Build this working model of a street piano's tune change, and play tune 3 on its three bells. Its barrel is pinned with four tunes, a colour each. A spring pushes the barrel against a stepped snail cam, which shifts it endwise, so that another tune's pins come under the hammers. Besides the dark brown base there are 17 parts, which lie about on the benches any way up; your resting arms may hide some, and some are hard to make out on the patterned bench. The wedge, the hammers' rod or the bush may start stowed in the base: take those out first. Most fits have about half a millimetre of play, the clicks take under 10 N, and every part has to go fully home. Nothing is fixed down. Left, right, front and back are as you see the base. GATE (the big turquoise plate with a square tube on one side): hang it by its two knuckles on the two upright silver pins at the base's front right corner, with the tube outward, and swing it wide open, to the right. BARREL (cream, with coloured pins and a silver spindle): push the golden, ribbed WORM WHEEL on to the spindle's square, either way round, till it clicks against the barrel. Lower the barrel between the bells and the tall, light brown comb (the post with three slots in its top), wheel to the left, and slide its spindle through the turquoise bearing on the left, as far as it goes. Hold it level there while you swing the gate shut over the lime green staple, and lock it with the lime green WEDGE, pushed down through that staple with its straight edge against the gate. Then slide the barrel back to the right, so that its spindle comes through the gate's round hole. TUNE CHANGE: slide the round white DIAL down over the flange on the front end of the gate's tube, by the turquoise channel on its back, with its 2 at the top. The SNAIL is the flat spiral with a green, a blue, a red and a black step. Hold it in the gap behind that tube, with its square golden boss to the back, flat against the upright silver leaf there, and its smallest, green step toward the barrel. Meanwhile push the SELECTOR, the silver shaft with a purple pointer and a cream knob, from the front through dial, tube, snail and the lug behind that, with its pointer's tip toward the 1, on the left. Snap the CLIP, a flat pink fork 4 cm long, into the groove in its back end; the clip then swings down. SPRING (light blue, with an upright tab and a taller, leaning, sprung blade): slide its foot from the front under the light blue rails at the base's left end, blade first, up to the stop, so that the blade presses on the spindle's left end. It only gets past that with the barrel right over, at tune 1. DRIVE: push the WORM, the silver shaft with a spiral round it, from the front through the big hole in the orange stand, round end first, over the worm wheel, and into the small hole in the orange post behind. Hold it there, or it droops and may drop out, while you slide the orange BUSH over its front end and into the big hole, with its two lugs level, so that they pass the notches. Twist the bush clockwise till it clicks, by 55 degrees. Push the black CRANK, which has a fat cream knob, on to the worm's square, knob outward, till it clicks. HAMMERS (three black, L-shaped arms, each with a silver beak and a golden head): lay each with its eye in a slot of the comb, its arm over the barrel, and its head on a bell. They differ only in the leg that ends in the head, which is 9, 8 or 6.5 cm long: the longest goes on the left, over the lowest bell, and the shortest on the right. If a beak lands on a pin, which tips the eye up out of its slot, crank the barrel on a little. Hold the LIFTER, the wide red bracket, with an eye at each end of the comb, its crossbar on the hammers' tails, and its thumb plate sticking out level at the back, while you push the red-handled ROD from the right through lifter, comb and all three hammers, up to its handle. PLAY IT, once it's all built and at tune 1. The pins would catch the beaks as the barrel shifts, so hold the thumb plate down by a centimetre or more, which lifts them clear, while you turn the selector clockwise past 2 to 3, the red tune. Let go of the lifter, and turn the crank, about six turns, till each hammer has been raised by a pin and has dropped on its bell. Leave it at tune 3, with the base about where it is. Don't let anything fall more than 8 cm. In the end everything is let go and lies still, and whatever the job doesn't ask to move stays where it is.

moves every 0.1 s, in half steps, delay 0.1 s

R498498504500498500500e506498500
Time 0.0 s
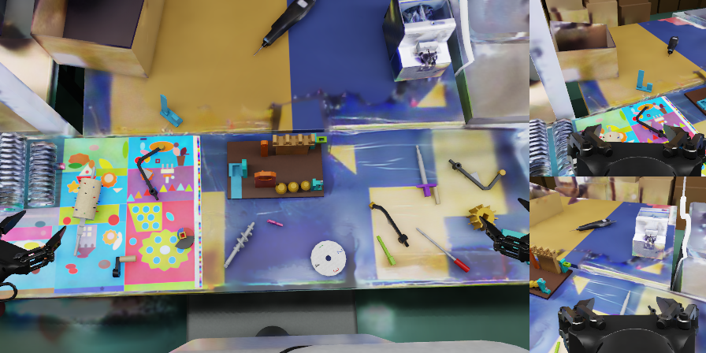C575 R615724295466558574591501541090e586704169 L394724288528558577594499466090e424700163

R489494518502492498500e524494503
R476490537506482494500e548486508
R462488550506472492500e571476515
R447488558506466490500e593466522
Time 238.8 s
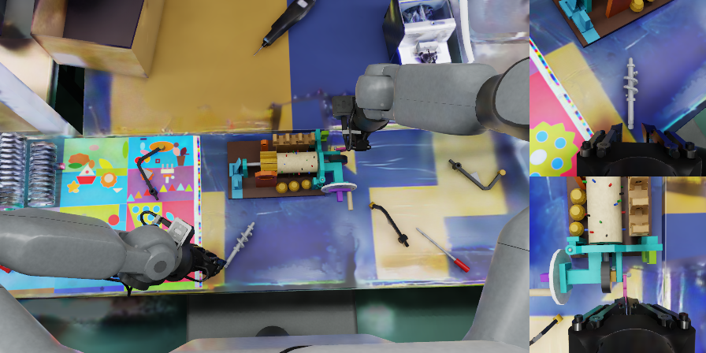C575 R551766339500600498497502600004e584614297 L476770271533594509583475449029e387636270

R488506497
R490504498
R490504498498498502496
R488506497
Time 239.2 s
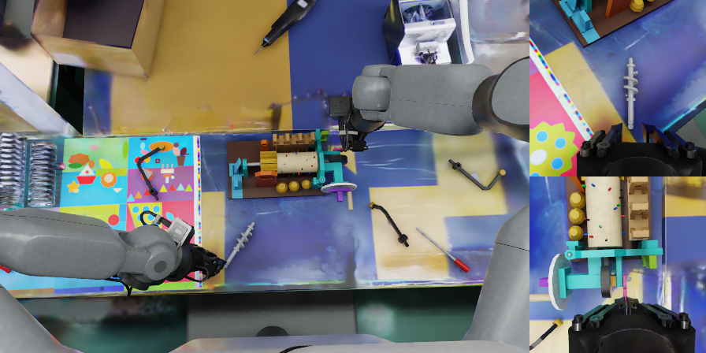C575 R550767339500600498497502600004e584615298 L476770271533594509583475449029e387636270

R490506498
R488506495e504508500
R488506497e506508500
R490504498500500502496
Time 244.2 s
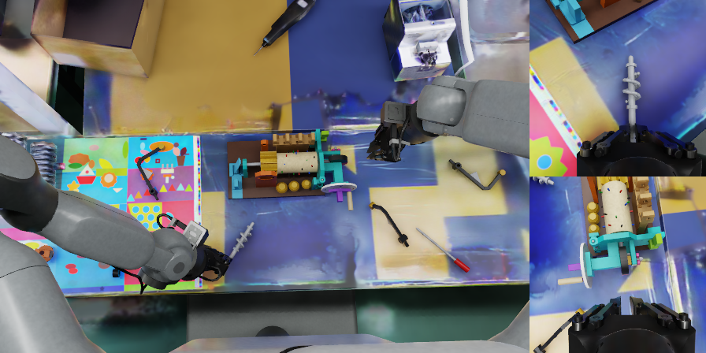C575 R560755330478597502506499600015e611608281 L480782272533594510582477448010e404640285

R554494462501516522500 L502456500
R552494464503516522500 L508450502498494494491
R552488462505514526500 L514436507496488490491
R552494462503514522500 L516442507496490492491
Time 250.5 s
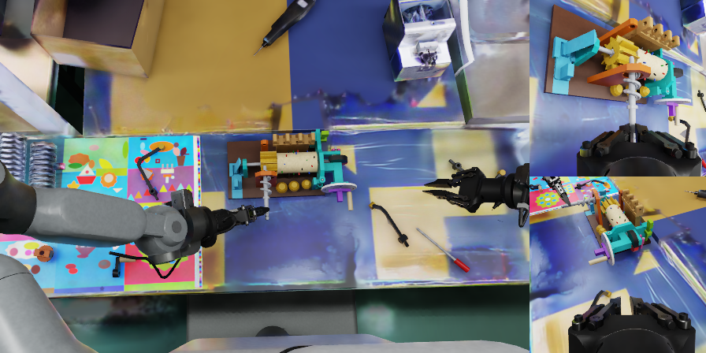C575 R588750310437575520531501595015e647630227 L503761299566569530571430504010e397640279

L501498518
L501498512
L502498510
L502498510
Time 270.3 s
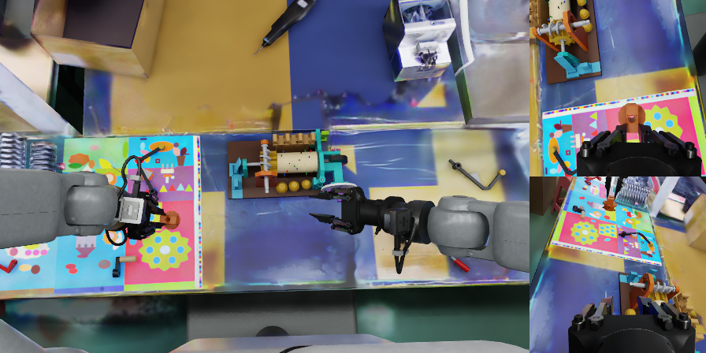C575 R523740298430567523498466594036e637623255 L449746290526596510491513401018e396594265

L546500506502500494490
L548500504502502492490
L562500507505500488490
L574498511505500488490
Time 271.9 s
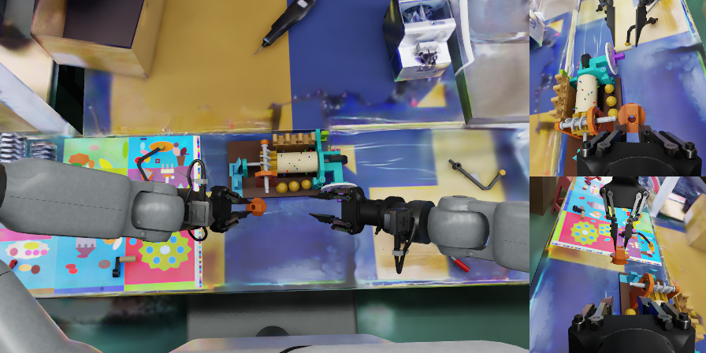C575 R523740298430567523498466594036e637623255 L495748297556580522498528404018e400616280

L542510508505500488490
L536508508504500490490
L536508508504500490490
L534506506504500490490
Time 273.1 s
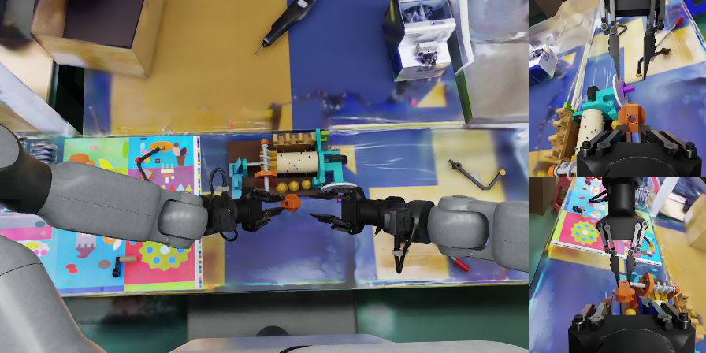C575 R523740298430567523498466594036e637623255 L512752300569567527503534406018e406631286

L510500504500500496490
L504500502e494510498
hold
hold
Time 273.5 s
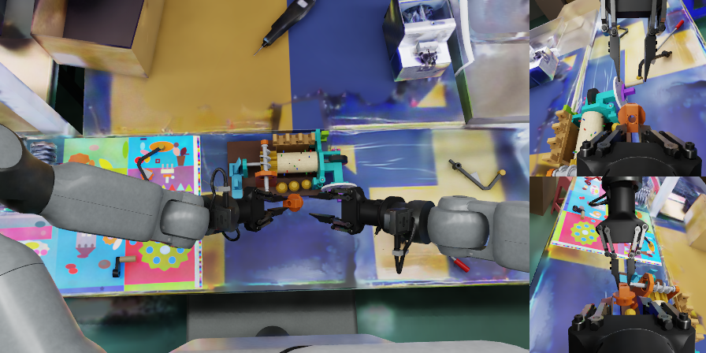C575 R523740298430567523498466594036e637623256 L514752300570566527504534406018e406632286

hold
hold
R486512505498496502500
R476522509496494502500
R478526509496494500500
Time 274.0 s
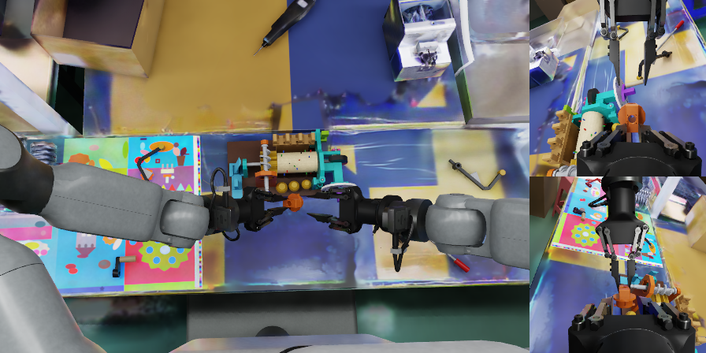C575 R522741299429567521497467594036e635623258 L514752300571566527504534406018e405632286

R480520505
R484516505
R486514503
R492510502
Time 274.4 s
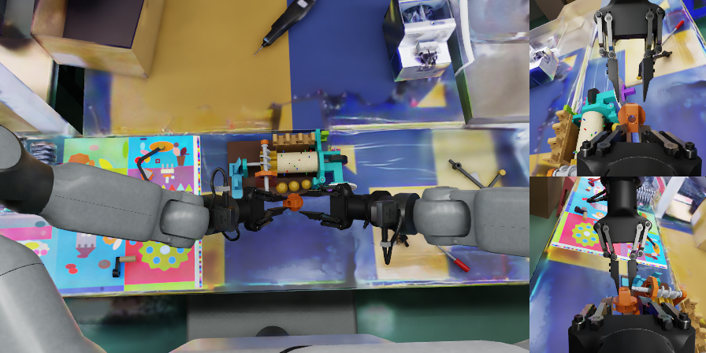C575 R518745300428567519495468595036e631625266 L514752300571566527504534406018e405632286

R494508502
R494508504
R492508504
R492508504
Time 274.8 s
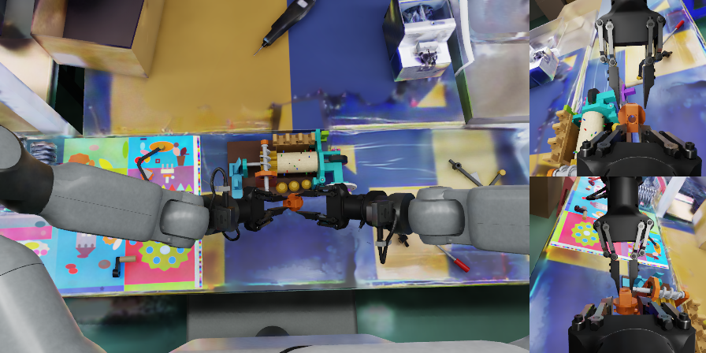C575 R516747300428567519495468595036e629626268 L514752300571566527504534406018e405632286

R492508502
R496504502
R498502502500498500463
R500500502500500500463
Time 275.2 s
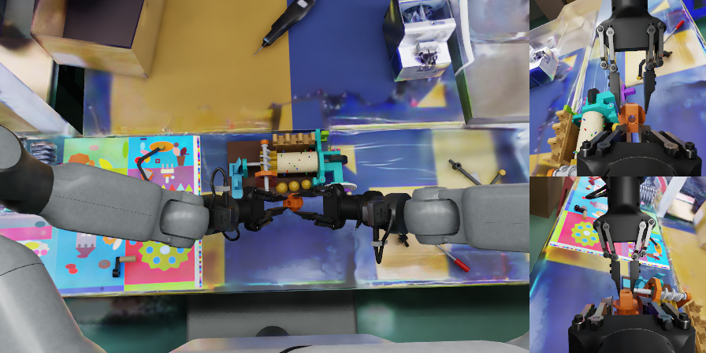C575 R515748300428567518494468595030e628627270 L514752300571566527504534406018e405632286

R500500502500500500475
R500500500500500500483
R500500500500500500483
R500500500500500500483
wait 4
L500500500502500500514
L500500500502500500510
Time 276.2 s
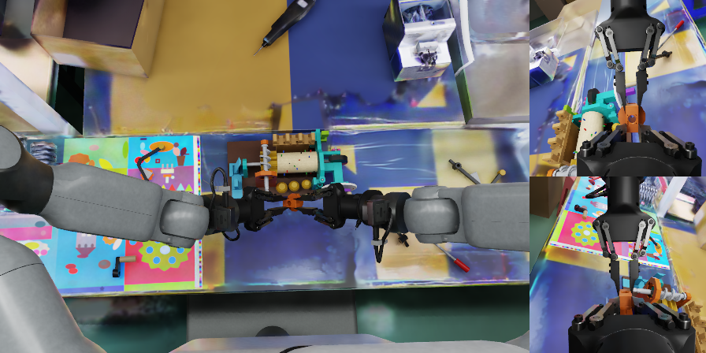C575 R515748301428567518494468595018e628627270 L514752300571566527504534406018e405632286

L500502498500500500507
L500502496
L500502496
hold
L486488493
L472474489
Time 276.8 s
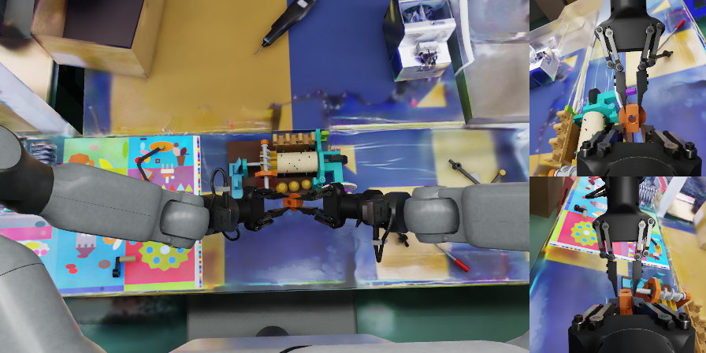C575 R515748301428567518494468595018e628627270 L513751300570566527504535406027e405632285

L466466488
L467466486
L450480496494496500500
L436496507490490500500
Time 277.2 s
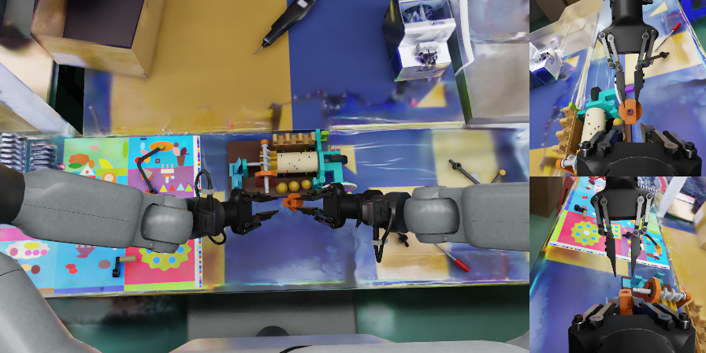C575 R515748301428567518494468595018e628627270 L506746298570566527504534406027e398626280

L435502513492488502500
L433504513490488502500
L429502515490488500500
L433504517492488500500
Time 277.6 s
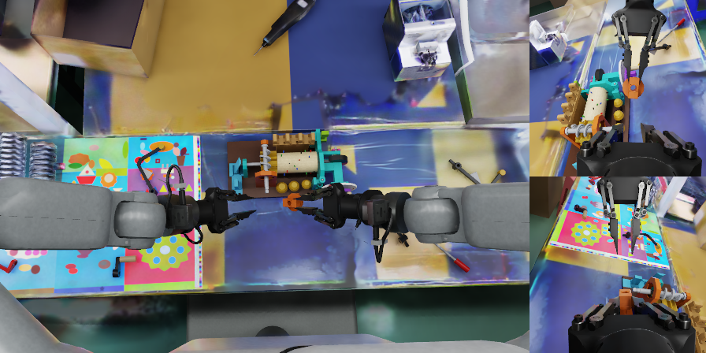C575 R515748301428567518494468595018e628627270 L493746298568568526511526404027e390622272

L433504515492488500500
L429504515490488500500
L431504517490488502500
L433502517492488502500e470496455
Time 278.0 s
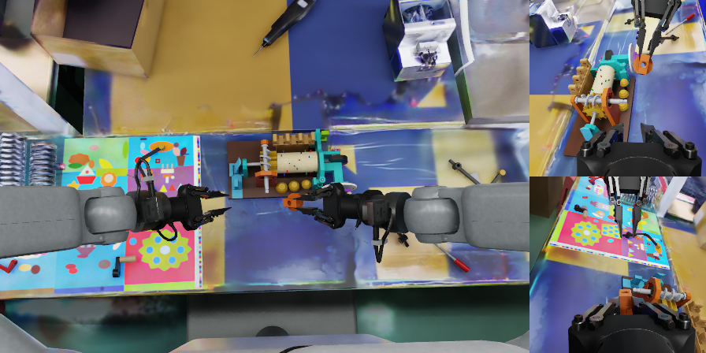C575 R515748301428567518494468595018e628627270 L480747300567570526519518404027e384620263

L429502515490488500500e468498450
L431504515490488500500
L431504519492488500500
L431502517492488500500
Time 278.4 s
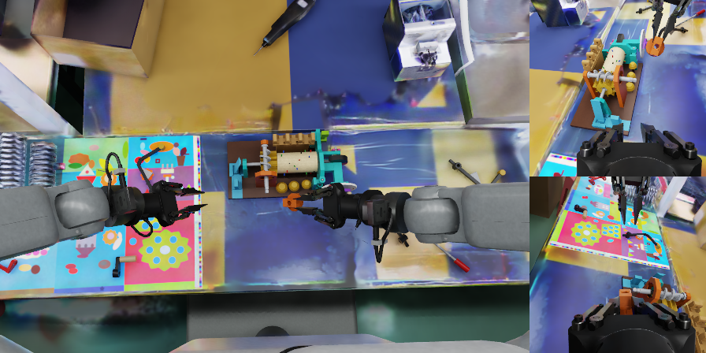C575 R515748301428567518494468595018e628627270 L467748302565572526527510404027e378620255

L435504515492490502500
L461500512496494502500
L467500511498494500500
L466500508496494500500
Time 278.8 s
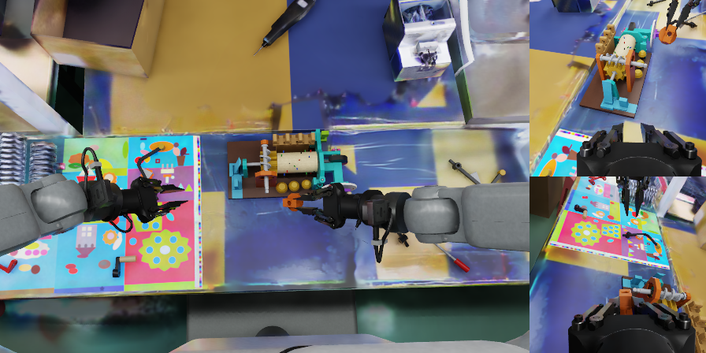C575 R515748301428567518494468595018e628627270 L457749303563573525532505405027e376619250

L463502510496494500500
L471500511498496500500
L478500507498496502500
L482500507
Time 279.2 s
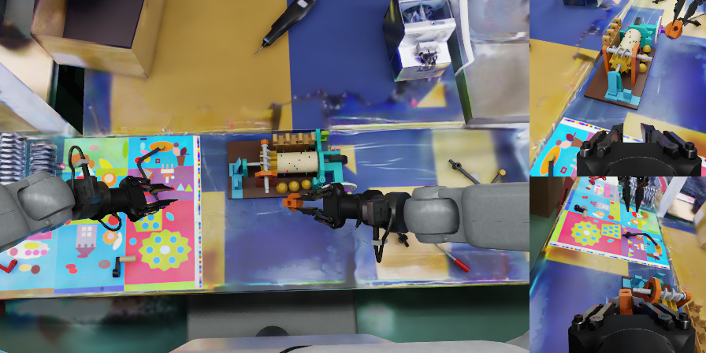C575 R515748301428567518494468595018e628627270 L451749304563574525535502406027e375619248

L486500505498496500500
L486500505
L486498505
L486498505
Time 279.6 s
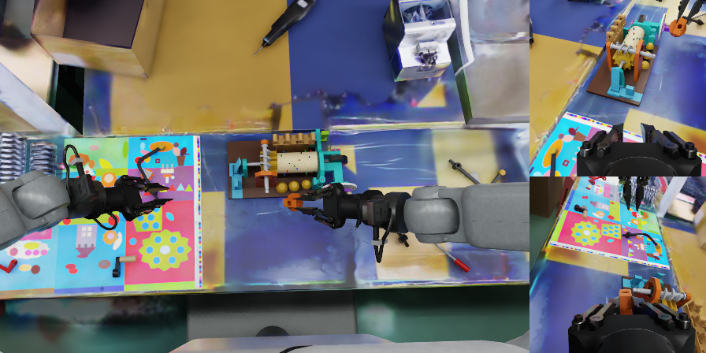C575 R515748301428567518494468595018e628627270 L448749305562574525537501407027e375619247

L488500505500498500500
L492500504
L496498504
L498498502
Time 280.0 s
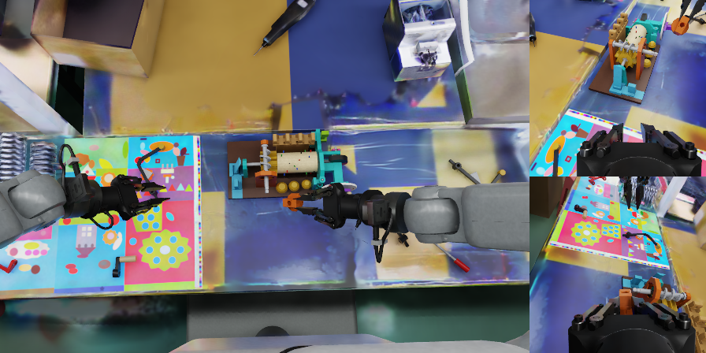C575 R515748301428567518494468595018e628627270 L447749305562574525537501407027e374619246

L498498504
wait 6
R496502496500496500490e496500504
R485504483502482496490e487498515
R471512469505466488490e472496533
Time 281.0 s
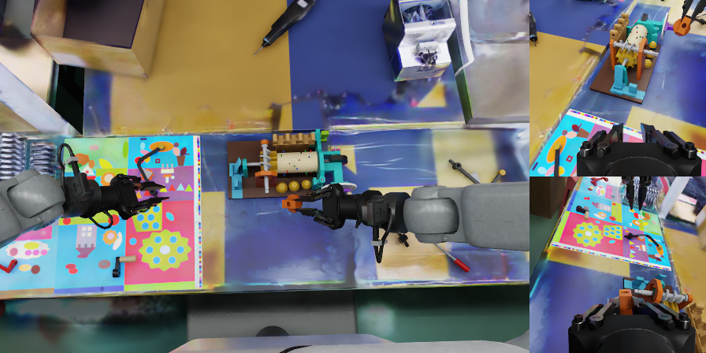C575 R514748299428567516491468594018e627626272 L446749305562574526538501407027e374619246

R462516458507450482490e456496548
R460520450509438478490e441494557
R466526454513432473490e429496565
R476530461517426469490e417496568
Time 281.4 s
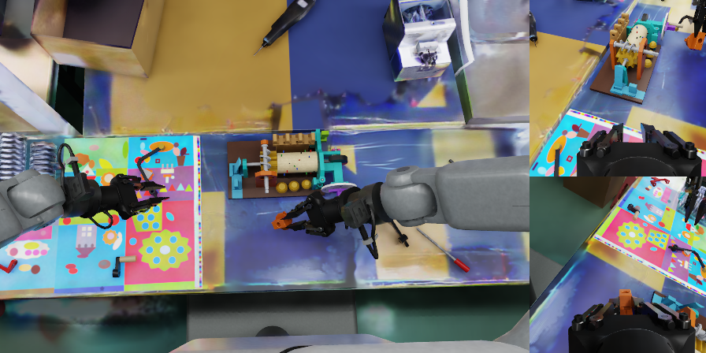C575 R509752289437577493452469582018e618626280 L446749305562574526538501407027e374619246

R481530477520426467490e407498566
R486526499524430463490e399500561
R485518517528434463490e397502555
R476508533530440467490e398502547
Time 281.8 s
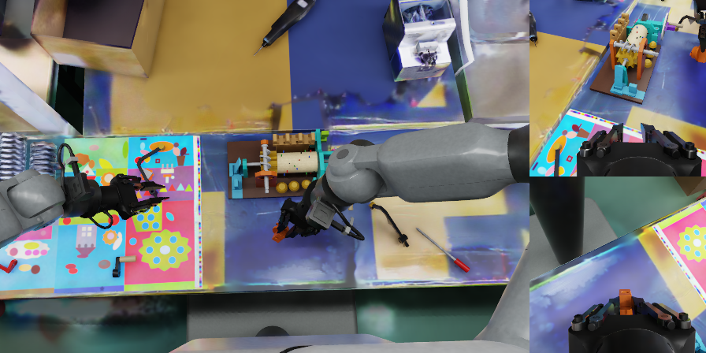C575 R508759285469593480411479541018e600625293 L446749305562574526538501407027e374619246

R470498543529448471490e402504538
R464490546529456475490e411506530
R462486542525466481490e425506521
R466486533519478487490e443504513
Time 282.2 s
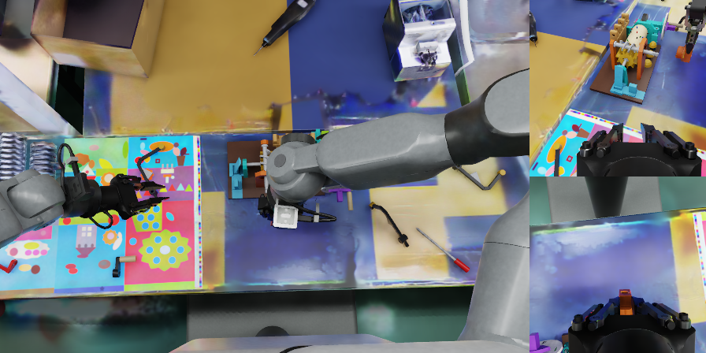C575 R505759294495600494400496504018e583626300 L446749305562574526538501407027e374619246

R477490521512488493490e466504508
R486496507504496498490e484502503
R494498504
R498500504
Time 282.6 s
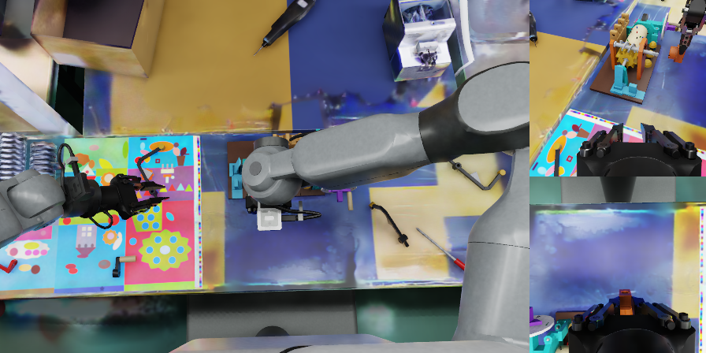C575 R501757297501600500400501495018e576626301 L446749305562574526538501407027e374619246

hold
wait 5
R500504504
R500510506
R500512506
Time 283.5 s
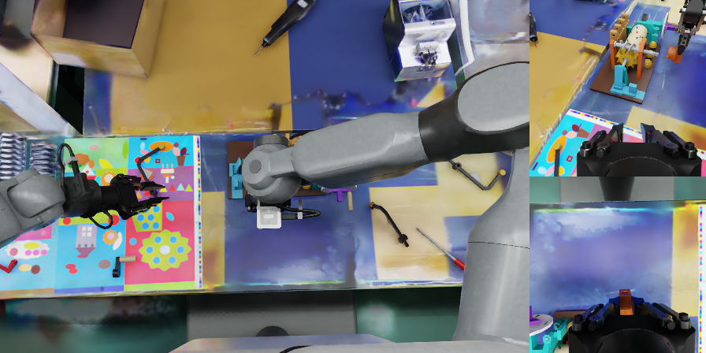C575 R501757298500600501400500496018e576627301 L446749305562574526538501407027e374619246

R502512504e508526500
R500512504e512530501
R500510502
R502510504
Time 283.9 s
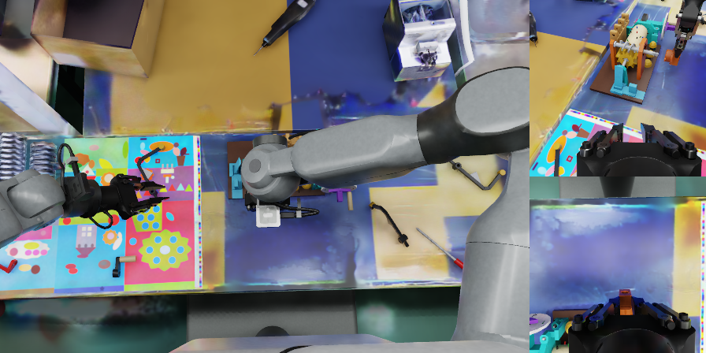C575 R501760299500600501400500496018e576630302 L446749305562574526538501407027e374619246

R502506504
hold
Re508514498
Re508514498
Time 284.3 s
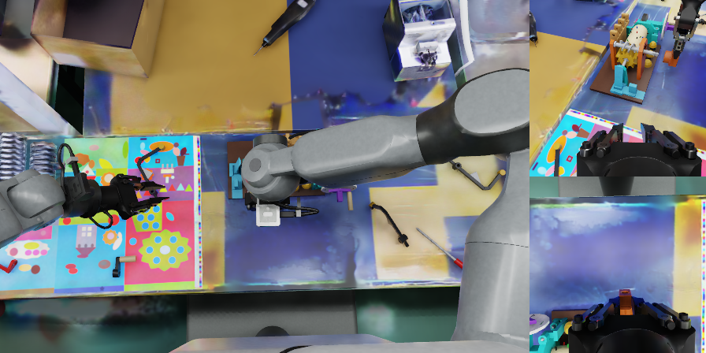C575 R501761299500600501400500496018e577631302 L446749305562574526538501407027e374619246

hold
hold
hold
R502500508
R501500512502498500490
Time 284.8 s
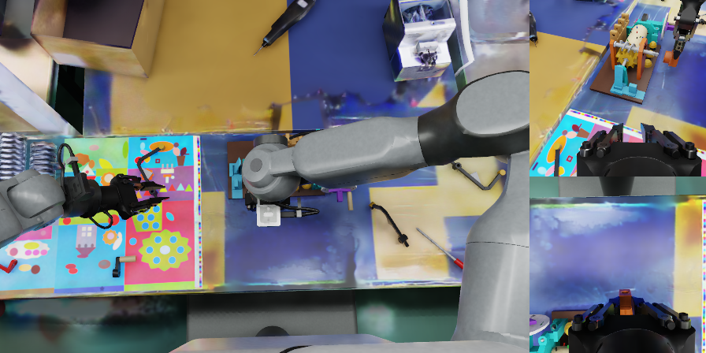C575 R501761299500600500400500496018e578633301 L446749305562574526538501407027e374619246

R499500512
R500500508
R501500512502498500490e510516498
R501500512e512518497
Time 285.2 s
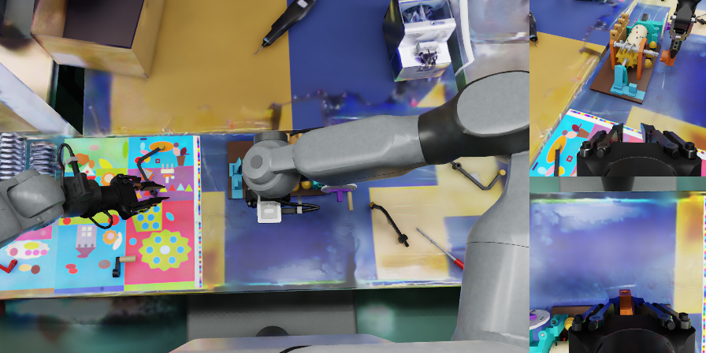C575 R501761302500600502400500495018e578633301 L446749305562574526538501407027e374619246

R500500504
hold
hold
hold
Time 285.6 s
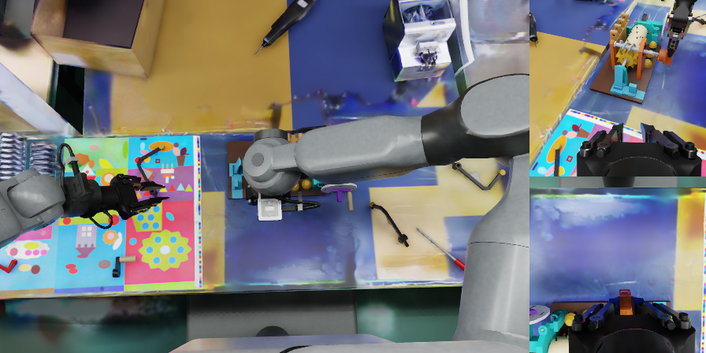C575 R501761303500600502400500494018e579635301 L446749305562574526538501407027e374619246

hold
R500502504
R500502510
R499500512
R497500512502500500490
R497498514
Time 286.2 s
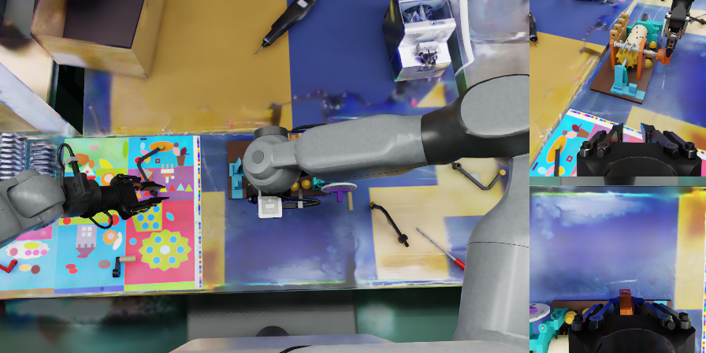C575 R501761304500600501400500494018e579635301 L446749305562574526538501407027e374619246

R497498516e508514498
R497496518e510516498
R499498514
R500496508
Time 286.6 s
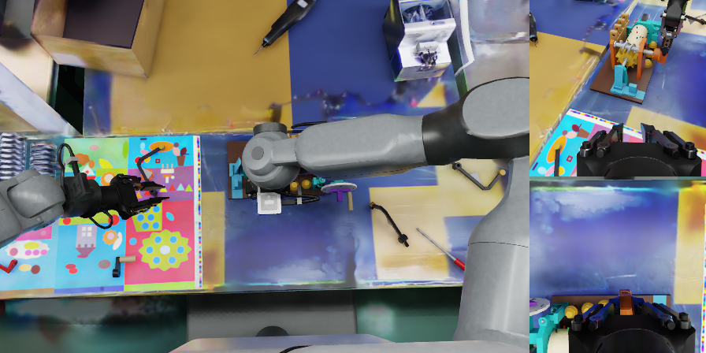C575 R501760306500600503400500494018e580637301 L446749305562574526538501407027e374619246

R497494512
R497492514
R497490516
R497492516
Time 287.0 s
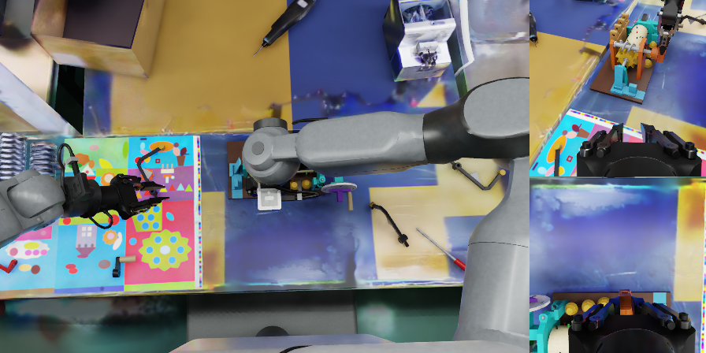C575 R501760308500600502400500494018e580637301 L446749305562574526538501407027e374619246

R497494514e506510498
R498496510e506512498
R498500506
R500500510
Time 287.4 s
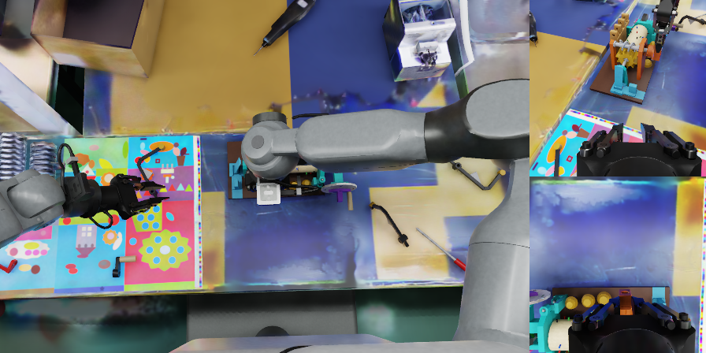C575 R500759310500600502400500494018e581638301 L446749305562574526538501407027e374619246

R500498508
R498498504
hold
hold
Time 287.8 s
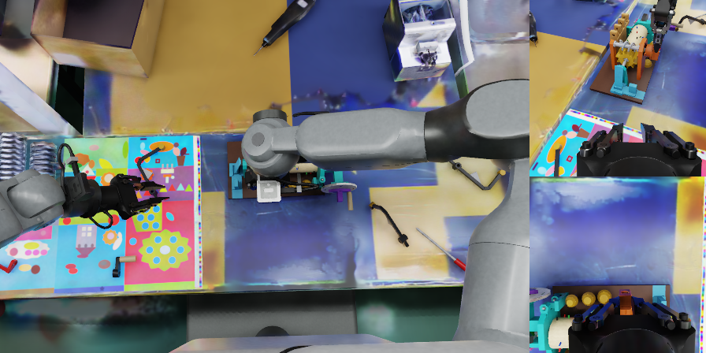C575 R500759311500600503400500494018e581638301 L446749305562574526538501407027e374619246

hold
hold
R498498502
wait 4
R498498502
R498496506502500500490
R500498506
R502500506
R502502506
R500504506
R498502506e506512498
R496498506e506514498
R498496504
R502496504
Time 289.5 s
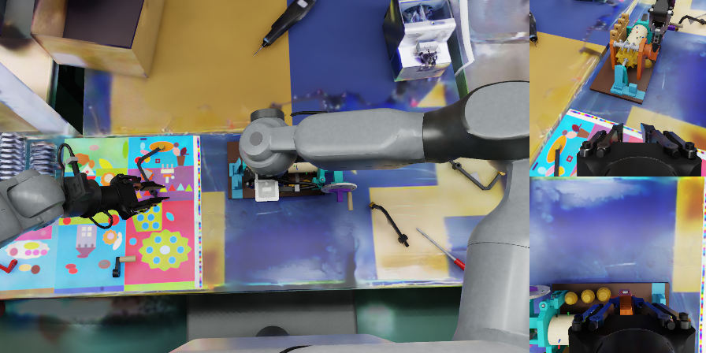C575 R500758312501600503400501494018e581639301 L446749305562574526538501407027e374619246

R502498508
R502500510
R499500512
R499500514
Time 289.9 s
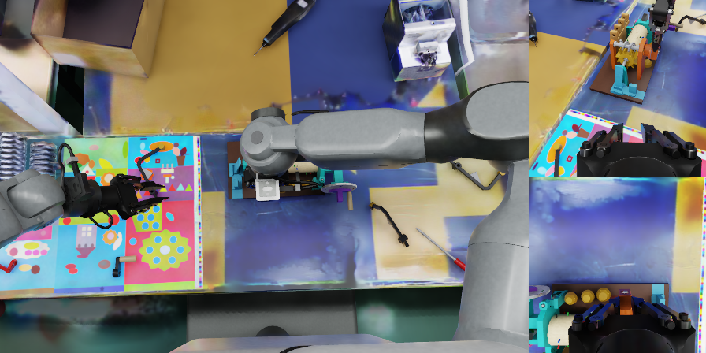C575 R500758312500600503400501493018e581639300 L446749305562574526538501407027e374619246

R499500514
R499500512
R499500512
R500500508
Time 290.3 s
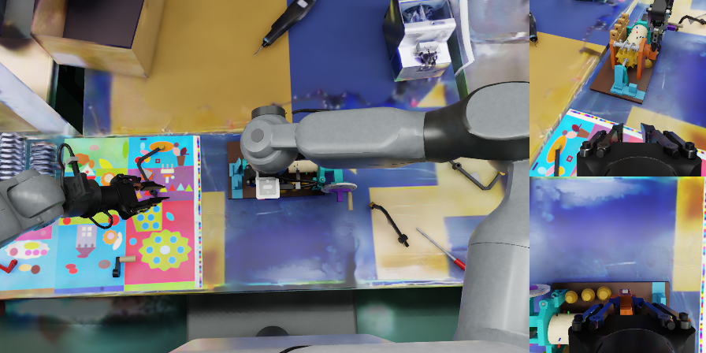C575 R500759313500600503400501494018e581639300 L446749305562574526538501407027e374619246

R500500504
R500500504
R500500504
R500500504
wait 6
R500500508504500502490
R499500512
R499500514506500502490
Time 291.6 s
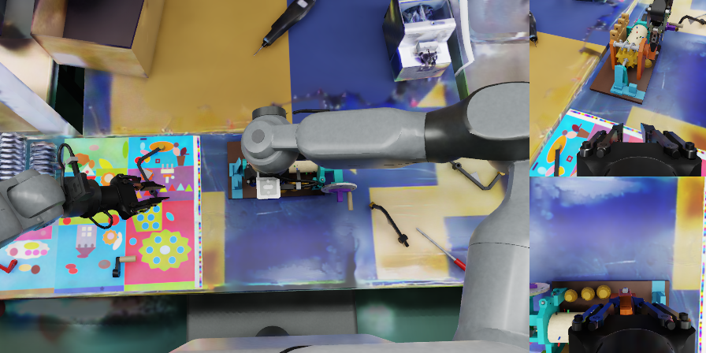C575 R500759313500600504400500494018e582639300 L446749305562574526538501407027e374619246

R499500518508500502490
R499500522508502502490
R499500524508502502490
R499498524508502502490
